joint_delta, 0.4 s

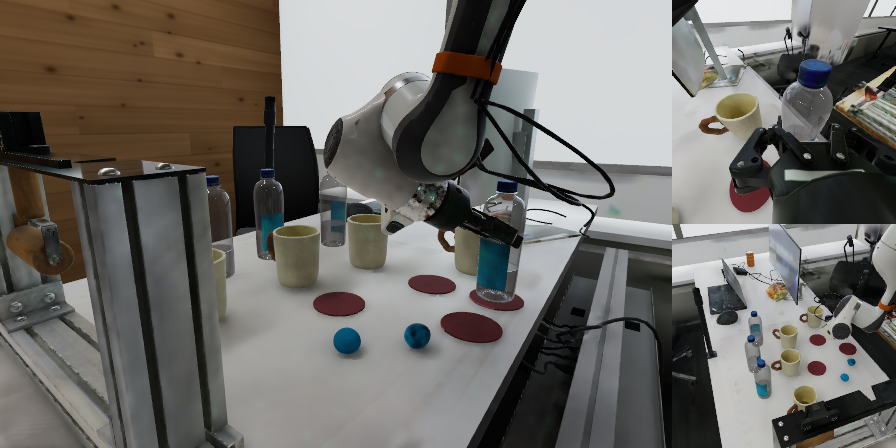R joints -4 21 -6 -135 -57 109 -22, 329 -257 118, -49 -74 -46, -83 55 0, 66. Camera 169 416 303, 59 -77 -25, -79 -61 0

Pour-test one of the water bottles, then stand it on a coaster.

R500500500499500500500483
